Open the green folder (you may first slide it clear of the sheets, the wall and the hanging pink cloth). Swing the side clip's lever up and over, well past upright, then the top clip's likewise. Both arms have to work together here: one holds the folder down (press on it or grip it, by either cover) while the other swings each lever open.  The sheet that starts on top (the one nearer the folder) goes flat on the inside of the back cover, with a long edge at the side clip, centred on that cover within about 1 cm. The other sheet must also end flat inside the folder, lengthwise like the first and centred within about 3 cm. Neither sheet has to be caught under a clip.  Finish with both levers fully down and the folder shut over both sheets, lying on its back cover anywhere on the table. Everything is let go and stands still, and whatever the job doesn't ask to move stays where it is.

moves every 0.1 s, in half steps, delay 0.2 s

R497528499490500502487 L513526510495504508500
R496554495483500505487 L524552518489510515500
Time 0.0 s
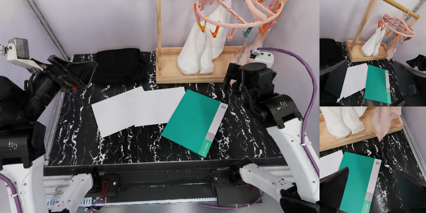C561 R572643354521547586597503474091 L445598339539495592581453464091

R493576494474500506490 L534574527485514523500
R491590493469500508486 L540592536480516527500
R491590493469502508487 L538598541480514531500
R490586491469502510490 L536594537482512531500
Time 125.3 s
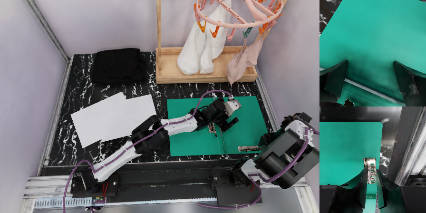C561 R616717312512599500504499400015 L585720356582544537541500409091

R493508492496500501495 L496532500
R493506494499500503495 L496532500
R497504497498500501495 L496532500
R499502498500500500495 L494532500
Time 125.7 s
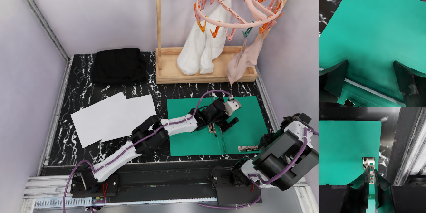C561 R615718312513599499504499400007 L585720356582544537541500409091

R498502501500500500495 L494532500
R499502498500500500495 L496532500
R495494498498500501507 L496532500
R489486498 L496530500
R482478498500500494500 L494530500
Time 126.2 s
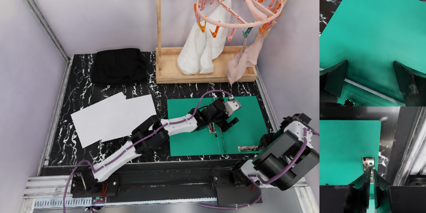C561 R615718312513599499504499400006 L585720356582544537541500409091

R475470497499500487500 L496532500
R470464499500500478500 L496532500
R464464497499500477500 L496532500
R462472496499502475500 L494530500
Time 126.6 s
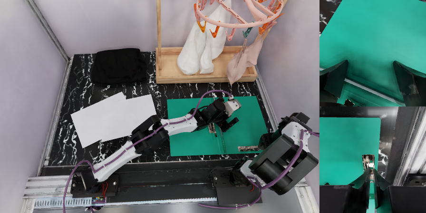C561 R614715312518598500504499400007 L585720356582544537541500409091

R459476494499504475500 L494532500
R457482493499506475500 L494532500
R454486492499506475500 L496532500
R452492493499508477500 L496532500
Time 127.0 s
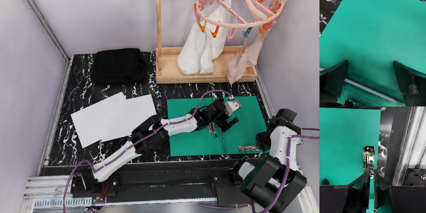C561 R610711311535594501506499400007 L584720356582544537541500409091

R450498494499508477500 L496532500
R448506492500510489500 L496532500
R445512491502510499500 L496532500
R443522492501512514500 L496532500
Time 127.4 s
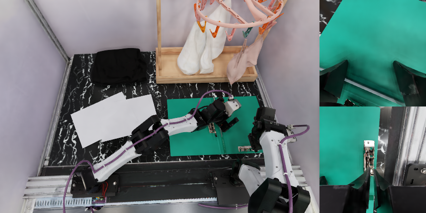C561 R605708311551586502508498400007 L584720356582544537541500409091

R440532494501510523500 L496532500
R437542492499508530500 L494532500
R435550493497506536500 L496532500
R438550494495504536500 L496530500
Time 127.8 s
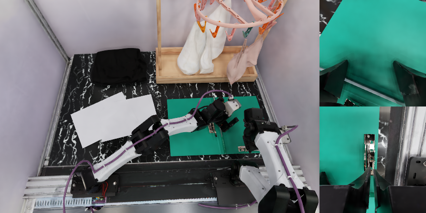C561 R601708311554584503505500400007 L584720356582544537541500409091

R500500500500500500500 L496532500
R500500500500500500500 L496532500
R504496500 L496530500
L496530500
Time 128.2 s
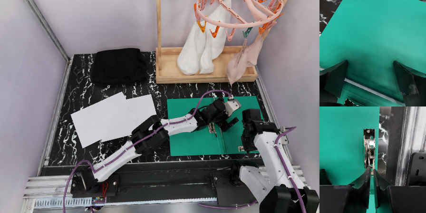C561 R599709311551586504504501400007 L584720356582544537541500409091

L496530500
L496530500
L496530500
L496530500
L496528500
L496528500
R500500506 L496528506
R501500513498500501500 L494528513
R499500520 L495526521
R499500526498500501500 L498526522
R500500532499500503500 L498526527
R500500534 L495524530
R499500530 L493524526
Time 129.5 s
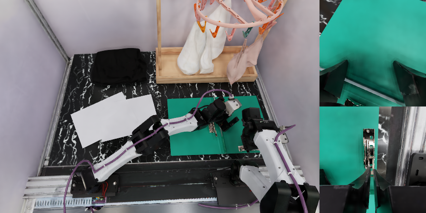C561 R599709312551586501505499400007 L585720357582544537541500409091

R496500529506502504500 L492524523
R484504525507502508500 L490526519
R475510525507502512500 L492526518
R464518523507502519500 L492526518
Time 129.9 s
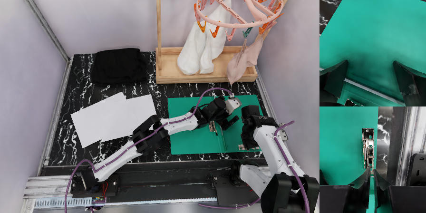C561 R599709313552586499505496400007 L585720358582544536541500409091

R455526522507502523500 L490524519
R450534520508502527500 L491526516
R445542519508504531500 L491526516
R450540520509504529500 L491526516
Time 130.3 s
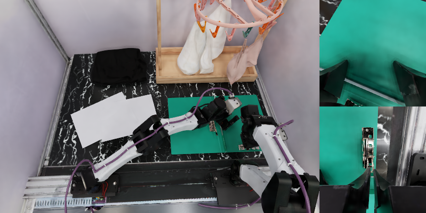C561 R598710313551586499505495400007 L585720359582545536541500409091

R459536520509504522500 L491524516
R471530520508504516500 L491526516
R478526519508504514500 L491526516
R482522520509504512500 L491524516
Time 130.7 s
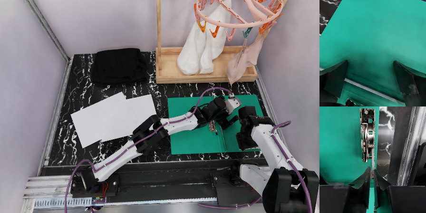C561 R592714313540592498506495400007 L585720359582545536541500409091

R486522520508504510500 L491524516
R486524520510504509500 L491524516
R489520521509504507500 L491524516
R493514522508504505500 L491526516
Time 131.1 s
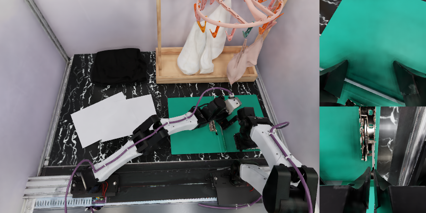C561 R590717313535594498506495400007 L585720359582545536540500409091

R497508520508504503500 L491524516
R499506520509504501500 L491526514
R501504519509504501500 L491524516
R501502519509504501500 L491524514
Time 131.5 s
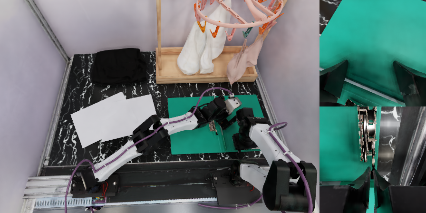C561 R589719313532595496506494400007 L585720359582545536540500409091

R503500518508504499500 L491526514
R503500518508504499500 L491526516
R503500518508502499500 L491526514
R501498514508502499500 L492526514
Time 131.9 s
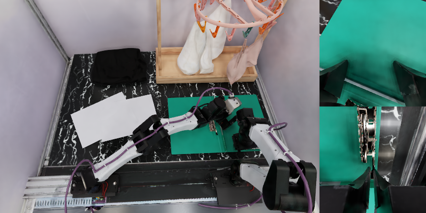C561 R589720313532595497506495400007 L585720359582544536541500409091

R502498512506502498500 L493526509
R501496508 L494524507
R501496504 L495524504
R501496502 L494524502
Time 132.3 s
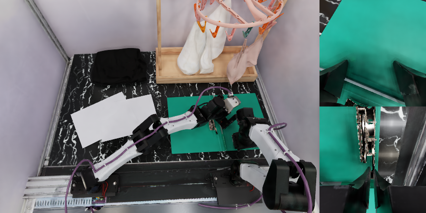C561 R589720314532595499505497400007 L585720360582544537541500409091

R503496501 L496524501
L496524501
L496524501
L496524500
L496524500
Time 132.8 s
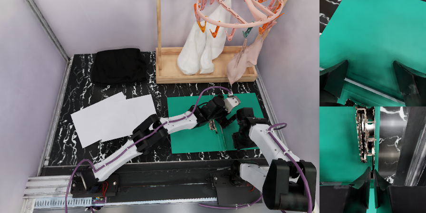C561 R589720315532595500504498400007 L585720361582544537541500409091

L496524500
L496524500
L496524500
R501498497500500500514 L496510500
R501498497500500500509 L497496499
R501498497498500501522 L497476499
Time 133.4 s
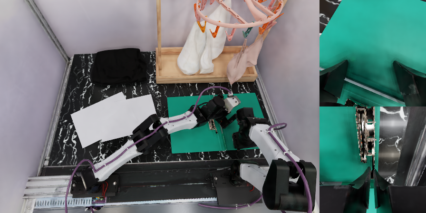C561 R589720315532595500504499400007 L585720361582544537541500409091

R499502492494498500513 L497458499
R496480491492498501511 L500426500
R496458491492498501500 L501394502
R504420494 L503360503
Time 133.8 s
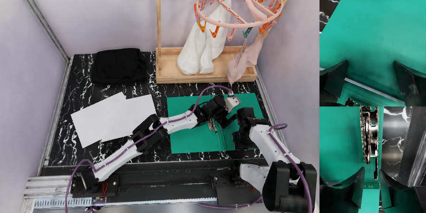C561 R589720316533594502504501400030 L584720361581547536541500409091

R510398492 L508326505505500490500
R508422486494498502500 L516330509507500484500
R503460475490496502500 L529330514511500474500
R496498463484494502500 L543332522518500463500
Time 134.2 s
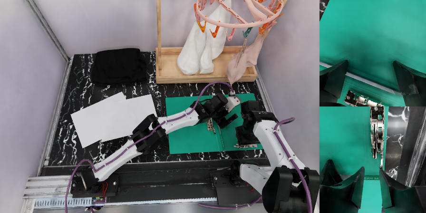C561 R590708320533594505502504400030 L579720358573560533541499409091

R495508465482494503500 L551338525520500458500
R495508476486494503500 L554340528521500455500
R496508480488494502500 L557336529523500455500
R496506484493496503500 L557338531525498454500
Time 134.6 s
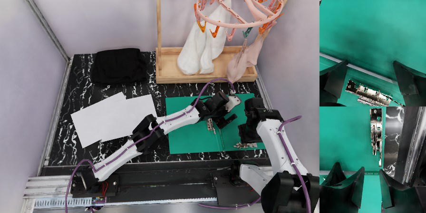C561 R591704318533594503502503400030 L577720357569566530541499409091

R498504488494498502500 L554346528524498456500
R497504493 L548364524521498460500
R505470507 L534358517519500465500
R513434523 L523356510514500471500
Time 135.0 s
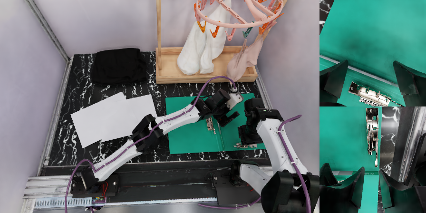C561 R591704317533594500504499400030 L579713358572561532541499409091

R514434525 L516392507511500479500
R507452523 L513436506508500486500
R499484503 L508486503504500494500
R496496495 L505518502
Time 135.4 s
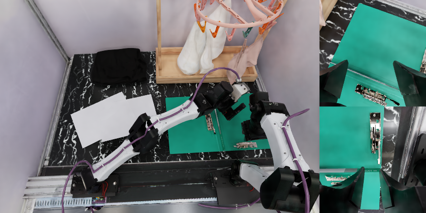C561 R593697320533594500503499400030 L582693360579549536542500409091

R496496501 L504528500
R496496506 L504528500
R497496508 L504528500
R497496508 L504526500
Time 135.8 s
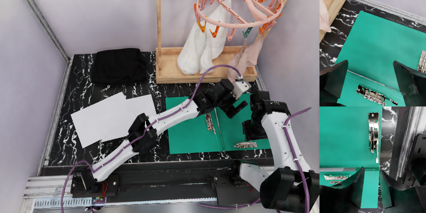C561 R593697318533594498504497400030 L582690360580547537542500409091

R498496507 L504522500
R498496507 L504516500
R500496504 L504512500
R500498504 L503514501
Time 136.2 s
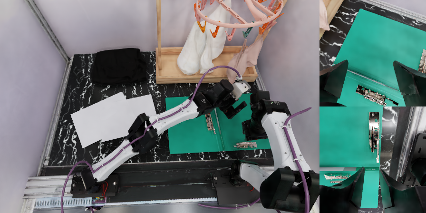C561 R593696319532595499504497400030 L582692360580547537542500409091

L501510502
L501508502
L500510500
L499510498
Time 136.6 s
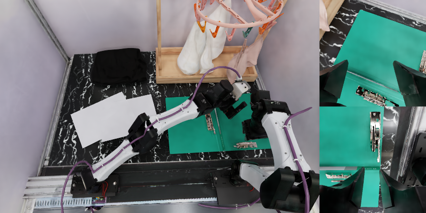C561 R592696319532595499504498400030 L583692360580547537542500409091

L500510500
L500510500
L500510500
L500508500
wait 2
L500494500
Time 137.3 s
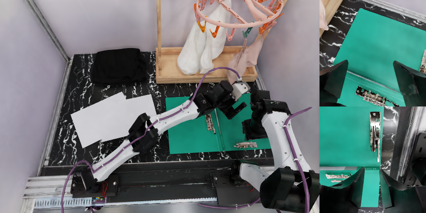C561 R592696319532595499504498400030 L583694360580547537542500409091

L500494500
L500494500
L466476483500496500500
L432458469498494501500
L400436453498492501500
L402368457506490487500
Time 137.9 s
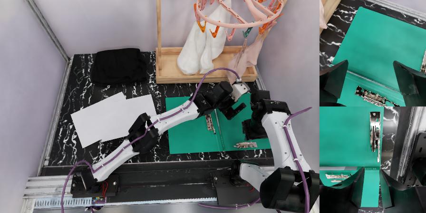C561 R592696319532595499504498400030 L580698359578551536542500409091

R492492514502482499500 L415322462514488475500
R486486529501464497500 L415324464514486475500
R477480541503450497500 L402360459510486481500
R473480547500438496500 L392400454505486490500
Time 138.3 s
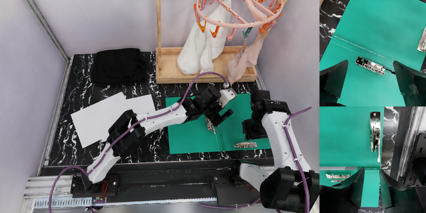C561 R592696320532595500506498400030 L563692351574556538545500411091

R473480547500436496500 L374432446500488496500
R475480546500434494500 L365442445499488496500
R467482547500432494500 L351448442499490496500
R458484546500432496500 L344448441499490496500
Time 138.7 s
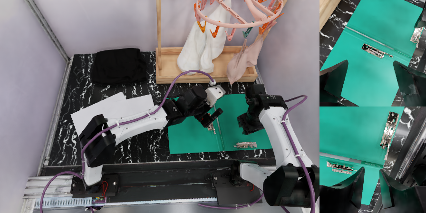C561 R589692327532594510531499405030 L547678344573553543550501413091

R439488547502432495500 L336456444497490499500
R425490549503434497500 L334468442496490501500
R408494551503436497500 L332480439493490505500
R398496553506440498500 L331492435492492507500
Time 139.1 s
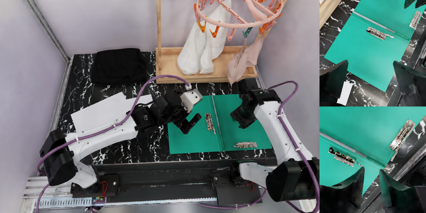C561 R582690334530593520558499418030 L524670335573551546553501415091

R392498553506442498500 L329500431491494510500
R389498552507444497500 L331506429490496513500
R390496554507444497500 L331512424489498515500
R390496554507444497500 L334518421487500516500
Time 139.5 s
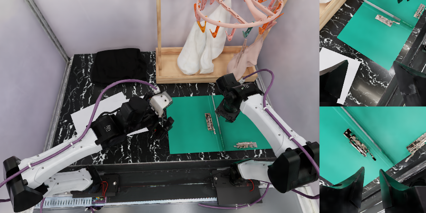C561 R567690341524593529580498439030 L499663328570549552559501419091

R392496553507444497500 L333524419484500519500
R390496554508444499500 L336530416482502520500
R389498552508444499500 L391538429481508518500
R387498551508446499500 L445534442484514513500
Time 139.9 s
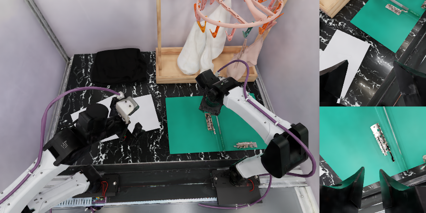C561 R550690348516592535593498462030 L473658321566549557565502424091

R383504548506450500500 L495528455484520508500
R382510544504454500500 L507518467489518504500
R383516541503460501500 L506512476493512503500
R384520539503464501500 L506508483494510502500
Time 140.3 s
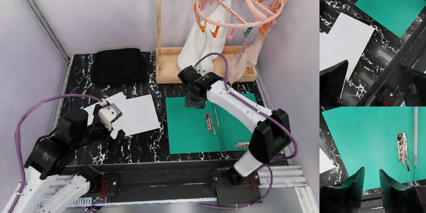C561 R533691356508591540599498485030 L462661315562555555565502424091

R383522537503466501500 L506504487496508500500
R383522537503466501500 L505500492
R383520535503466503500 L502498495
R383520535501466502500
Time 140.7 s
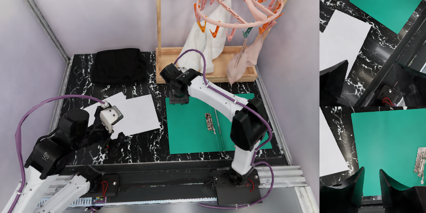C561 R516694362502591541600498500030 L462662313564557551562500422091

R384522532501468502500
R385522530500468500500
R425520510497474497500 L497500503
R464512495496480495500
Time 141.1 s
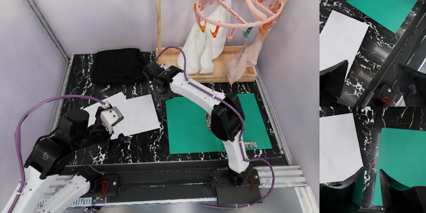C561 R498698370494590542599500513030 L463662312565557549561499420091

R494504485496488495500
R501494487499492496500
R499492492499492498500
R499492492500492500500
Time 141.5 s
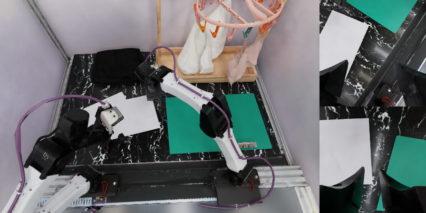C561 R491701372492591541598499520030 L463662312565557549561499420091

R497492493500494500500
R495492493
R496492495
R496492495
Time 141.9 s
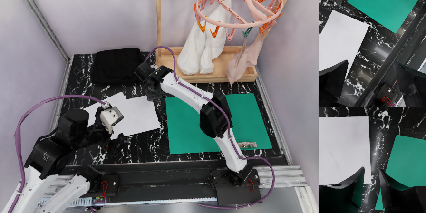C561 R491701371493591540598498522030 L463662312565557550561499421091

R499492496
R500492500
R503492501
R503492501
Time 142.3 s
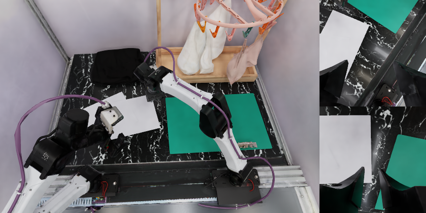C561 R490701370492591540597498523030 L463662312565557550561499421091

R503492501
R503494501
R503496501
hold
R502504499
R503506501
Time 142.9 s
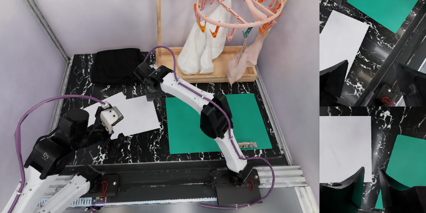C561 R490699370491591540597499523030 L463662312565557550561499421091

R502506499
R499532498495500498500
R496556495488500496500
R493580492483498496500
R490602491480498493500
R493620494477498492500
R497622497477500492500
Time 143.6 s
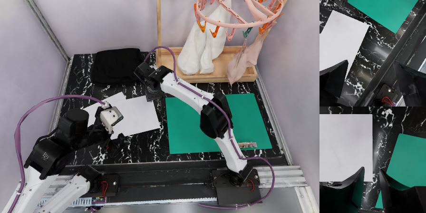C561 R490701370491592538597500524030 L463662312565557550561499421091

R498606501481500495500
R496576501488500496500
R498564505489502498500
R498560507490502495500
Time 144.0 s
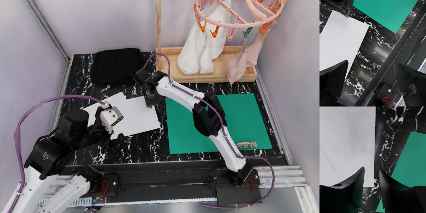C561 R489713367493595529597499525030 L463662312565557550561499421091

R499562509488502496500
R499560509490502497500
R502552506492502497500
R504544505
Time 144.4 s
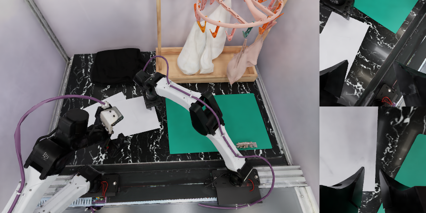C561 R488718368494596526597499525030 L463662312565557550561499421091

R502546506
R502552506
R504554505
R506556504494502496500
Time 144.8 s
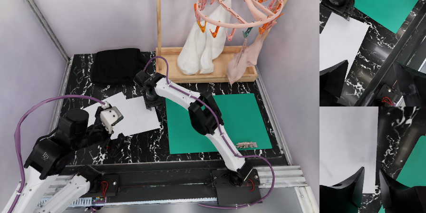C561 R488719368494597525597500525030 L463662312565557550561500421091

R509556501493502494500
R508554499493500494500
R511552500493502494500
R511550500493502494500
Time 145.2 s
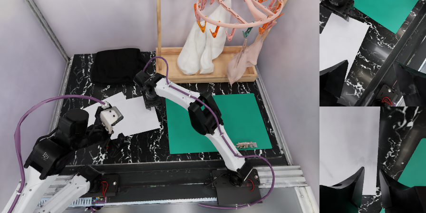C561 R488720368493596526597501525030 L463662313565557550561500421091

R510550498493502494500
R510546498493500494500
R507532497
R506518498
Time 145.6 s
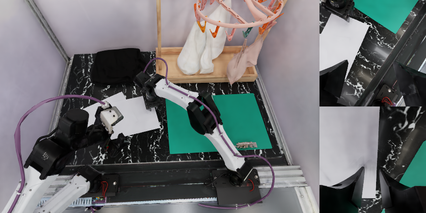C561 R488723369494597525597500525030 L463662313565557550561500421091

R506518498
R506518498
R506518498
R506518498
R506518498
R506518498
R506518498
R506518498
R506518498
R506522498
R506524498
R506524498
R506524498
R506524498497500497470
R506524498497500497470
R507524497497500497479
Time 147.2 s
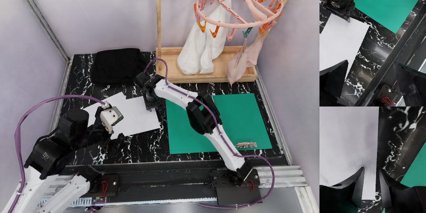C561 R488724369494597524597500525026 L463662313565557550561500421091

R500524496497500499492
R500524496499500498492
R500524494499500498492
R500498494
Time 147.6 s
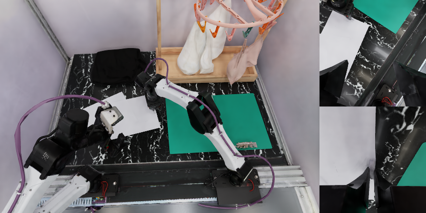C561 R489724369494597524597500525008 L463662313565557550561500421091

R500470496
R500446496
R500420496
R497402499
